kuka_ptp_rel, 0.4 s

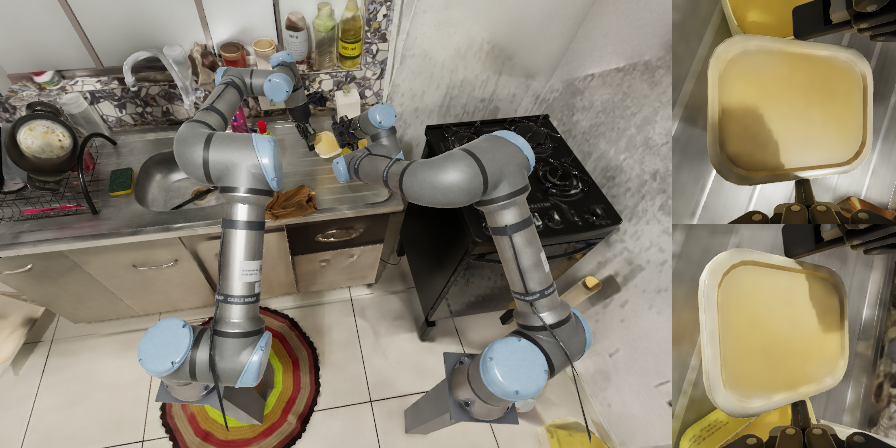R joints -57 -142 -75 -13 95 -89, 816 32 228, 50 42 -76, 66 40 64, 1. L joints -91 -145 -47 -93 74 56, 758 133 229, -26 -28 -93, -77 -51 37, 0. Camera -193 4 1159, 56 2 -83, 6 -100 1

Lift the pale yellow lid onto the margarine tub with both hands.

R: PTP_REL {A1 -2.47, A2 -0.40, A3 1.07, A4 -1.40, A5 3.84, A6 -4.40}
R: GRIP(0.0)
L: PTP_REL {A1 -1.30, A2 -0.37, A3 0.34, A4 1.43, A5 -1.12, A6 -4.36}
L: GRIP(0.0)
